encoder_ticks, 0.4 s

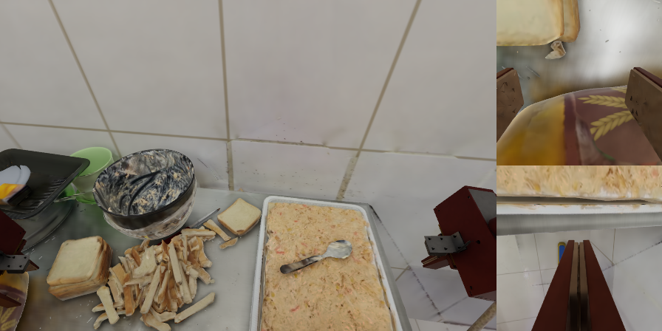R joints 72 74 -63 -102 138 41 -41, 478 -338 158, 17 7 -98, 98 -14 16, 0. L joints -41 28 17 -121 -98 82 22, 464 439 92, 2 -5 -100, -98 -18 -1, 60. Base. Camera 272 -2 570, 75 0 -66, 0 -100 1
2871,2895,1334,885,3613,2515,1587,0,1579,2367,2240,666,937,2983,2296,60,0,0,2048

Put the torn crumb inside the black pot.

2871,2895,1334,885,3613,2515,1587,0,1598,2368,2235,672,952,2975,2296,61,0,0,2048
